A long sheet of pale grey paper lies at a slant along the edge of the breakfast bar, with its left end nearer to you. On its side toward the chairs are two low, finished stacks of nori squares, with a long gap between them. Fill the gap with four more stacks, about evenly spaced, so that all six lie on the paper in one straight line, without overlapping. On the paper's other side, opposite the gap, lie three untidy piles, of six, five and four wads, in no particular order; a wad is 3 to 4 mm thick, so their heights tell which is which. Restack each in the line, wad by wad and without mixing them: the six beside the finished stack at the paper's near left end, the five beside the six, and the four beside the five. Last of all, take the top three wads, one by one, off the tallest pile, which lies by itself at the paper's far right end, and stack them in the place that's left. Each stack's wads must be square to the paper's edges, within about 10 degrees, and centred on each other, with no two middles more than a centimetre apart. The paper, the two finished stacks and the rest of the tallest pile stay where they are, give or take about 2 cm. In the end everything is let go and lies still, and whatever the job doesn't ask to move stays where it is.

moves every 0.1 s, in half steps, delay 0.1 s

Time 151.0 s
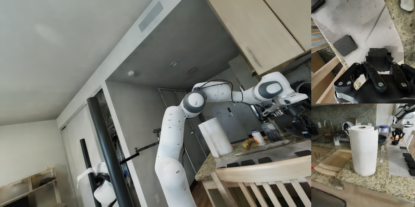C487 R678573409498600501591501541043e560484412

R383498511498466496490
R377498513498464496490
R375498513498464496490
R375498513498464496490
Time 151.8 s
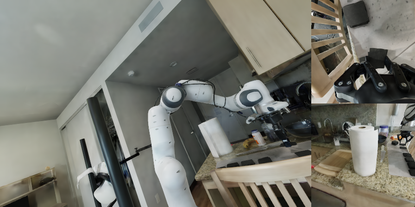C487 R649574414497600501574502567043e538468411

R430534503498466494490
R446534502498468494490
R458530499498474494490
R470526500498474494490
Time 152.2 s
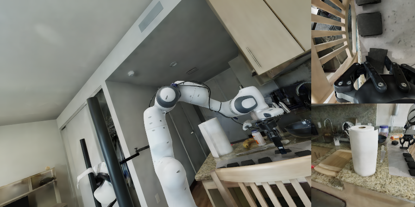C487 R640579415497600501565501576043e532465411

R478520498498474494490
R482518499498472494490
R486516497498474494490
R488512497498478494490
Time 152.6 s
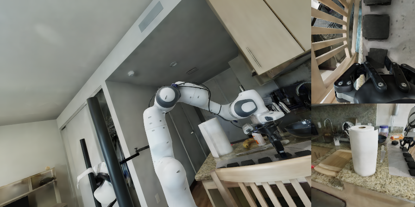C487 R638583415498600501556501583043e531465411

R488514497498484496490
R490516497498490496490
R492514497498492496490
R494510498498492496490
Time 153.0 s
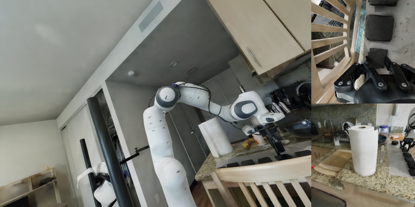C487 R637584415498600501552501585043e531465411

R496508498498492496490
R496506498498494496490
R496506496498494496490
R496506496498494496490
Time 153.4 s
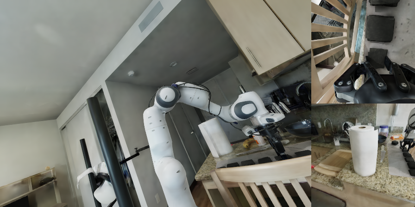C487 R637584415498600501552501586043e531465411

R496506498498494496490
R496502498
R496500498
R496496496
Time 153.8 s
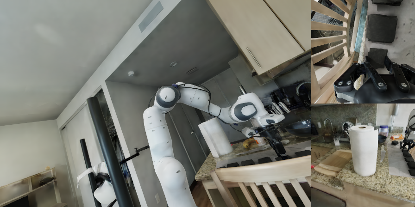C487 R637586415499600500549500587043e531465411

R496494496
R496494496
R498496500
R498498500
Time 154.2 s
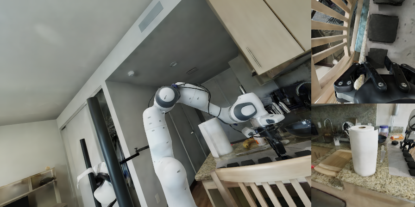C487 R637585415500600500549500587043e531465411

hold
hold
hold
hold
R500500500500502500531
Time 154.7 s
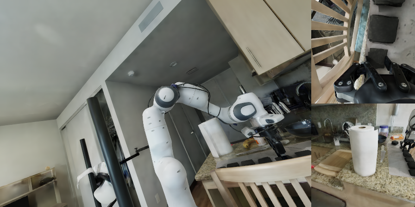C487 R636585415500600500549500587043e530465411

R500500500500502500531
R502492500500502500530
R502482500500502500520
R510462499500492500510
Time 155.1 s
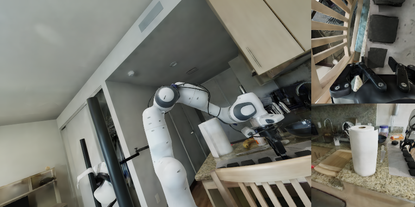C487 R636585415500600500549500587069e530465411

R518444497500484500500
R541438493500478502500
R563440489500476504500
R567452487500480504500
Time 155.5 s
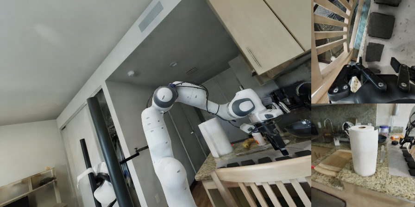C487 R639578415502600500543499590074e529464410

R583476486500480506500
R596498483500482506500
R610512482499480508500
R589518487501486508500
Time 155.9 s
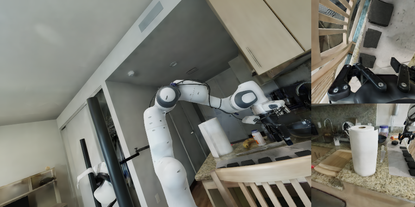C487 R649571413503600499534500594074e533466411

R593518487501486508500
R597516487504486506500
R607512488504484506500
R587512491506488506500
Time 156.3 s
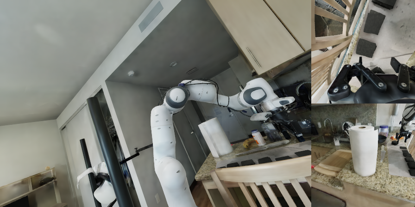C487 R660572410502600498526502596074e544471411

R591514493506484506500
R591518495508484507500
R590516497508482507500
R570518499508488507500
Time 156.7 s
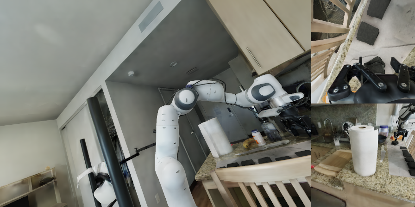C487 R671572407502600497519503598074e553477411

R564520501508488505500
R558522504508486505500
R554520506510486505500
R548520506510486505500
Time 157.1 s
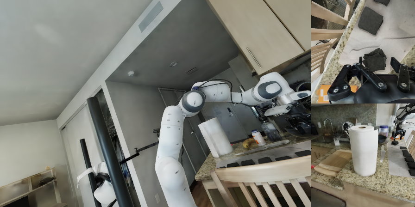C487 R679573406502600496512504599074e559483411

R538520505510492505500
R530522506510490505500
R525526508510488505500
R521528508510484505500
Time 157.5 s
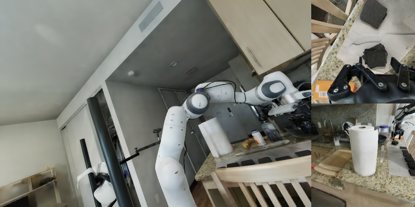C487 R683574406502600496507504600074e563487411

R519528507510486505500
R516528507510492505500
R514528507510496505500
R512524507508498505500
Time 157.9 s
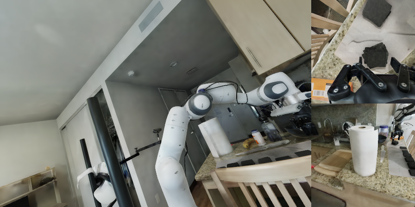C487 R684576406501600496500504600074e565489410

R511518509508498505500
R509516509508500503500
R510514507508500503500
R510514507508500503500
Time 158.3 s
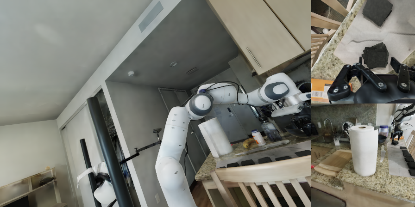C487 R684577406501600496500504600074e565489410

R510514507508500503500
R508512507508500503500
R506510504506500502500
R504504502
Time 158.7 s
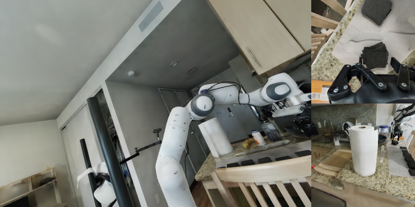C487 R685578406501600498500502600074e566491410

hold
hold
R498498502
hold
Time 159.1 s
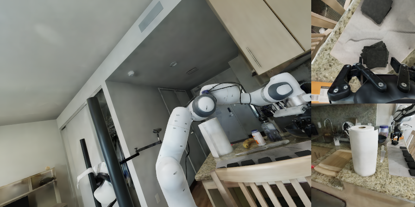C487 R686579406500600500500500600074e567492409

hold
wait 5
R496500500500500500466
R496500500500500500466
R498500500500500500469
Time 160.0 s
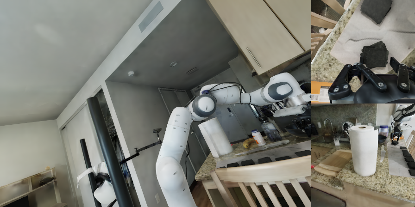C487 R686579407500600500500500600066e567492409

R498498500500500500479
R498502502500500500490
R498502502500500500492
R498494502500500500492
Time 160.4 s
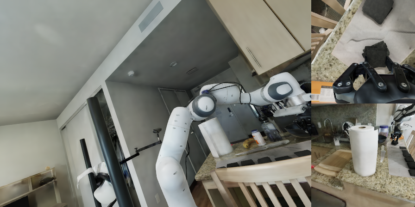C487 R686579406500600500500500600049e567492409

R498486502500500500492
R480476504500510500490
R461466507500518500490
R433464511500526500490
R411466513500530500490
R415472512498528498490
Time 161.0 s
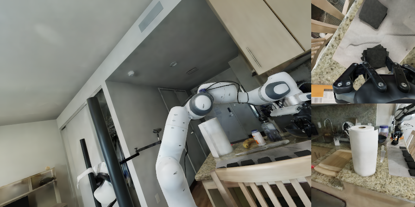C487 R682577407499600501506499600049e564488409

R407480511498526498490
R403486511498526496490
R401490511498526496490
R395490512498528496490
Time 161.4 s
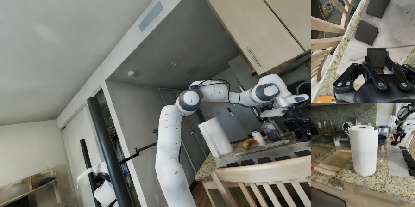C487 R671575409498600501516499599049e556480410

R393490512498528496490
R395488512496526494490
R395494510496528494490
R399500508496528494490
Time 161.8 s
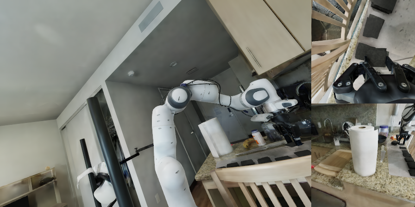C487 R655575412497600502529499596049e543471411

R411504505496526494490
R428512503494524494490
R446516500494522494490
R460518497494522494490
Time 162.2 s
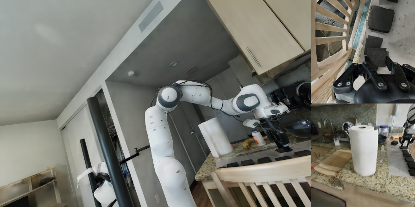C487 R642578414497600502540499592049e533466410

R474514496494518494490
R486512493494518494490
R496508494494518494490
R503506492494518494490
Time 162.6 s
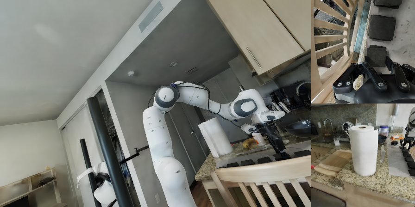C487 R637582415497600503546499589049e530465410

R507506492494518496490
R509502493494514496490
R510502495494510496490
R512506495494506494490
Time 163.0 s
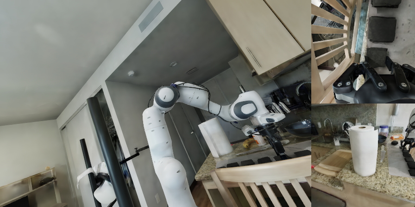C487 R636584415497600502553499585049e530465410

R514504495494504494490
R515502493494504496490
R515498493494502496490
R517496493494502496490
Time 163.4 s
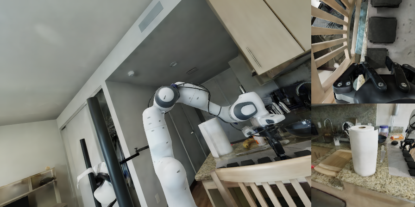C487 R635585415498600502554499584049e530465410

R517496493494502496490
R517496493494502496490
R514496495496502496490
R512498497
R508498499
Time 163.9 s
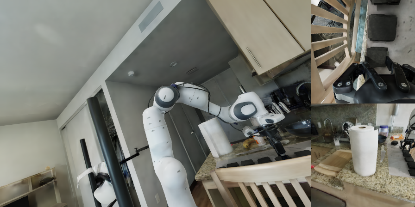C487 R637585414499600501555500584049e530465411

R506500498
R504500500
hold
hold
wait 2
